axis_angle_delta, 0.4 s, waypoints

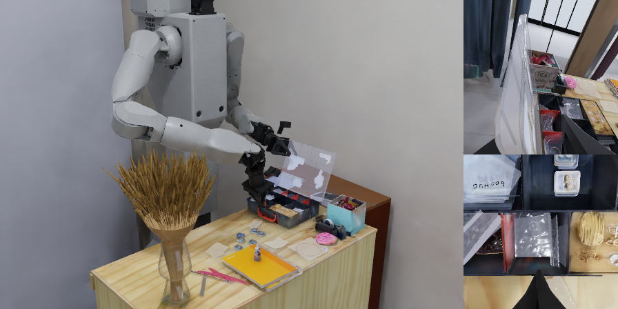R 532 -81 63, -2 26 -97, 100 4 -1, 0. L 465 146 182, 98 -9 -18, -4 -96 27, 37. Base. Camera 1764 -1295 884, -71 62 -34, 66 76 0

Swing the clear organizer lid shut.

right position: 0.1 0.0 -0.3; rotation: -0.72 -0.63 0.29 0.7
left position: 0.0 -4.6 1.1; rotation: 0.92 -0.13 -0.38 16.7; gripper: 3.7
base: 0.0 0.0 0.0
